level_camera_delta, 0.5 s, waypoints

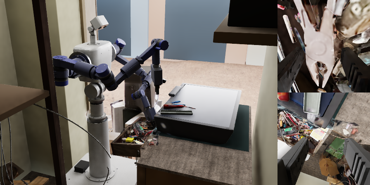R 108 542 1506, 5 100 1, 9 0 -100, 36. L 126 942 1807, 36 83 -43, -25 53 81, 38. Camera 813, 0 34 94, 100 0 0

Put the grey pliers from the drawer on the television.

R499500501500500499499 L502504496500503504501
